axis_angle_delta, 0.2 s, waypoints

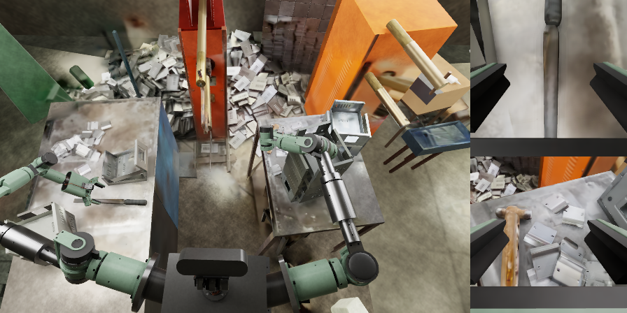R 754 -301 129, 68 -38 -63, -36 -92 16, 73. L 394 633 50, 1 -46 -89, -100 -1 0, 75. Camera -104 -48 1385, 49 1 -87, 3 -100 1

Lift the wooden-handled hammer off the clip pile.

right position: -0.8 2.5 -5.3; rotation: 0.19 -0.89 0.41 9.1; gripper: 7.5
left position: -0.3 0.2 -0.3; rotation: 0.85 0.36 -0.39 0.8
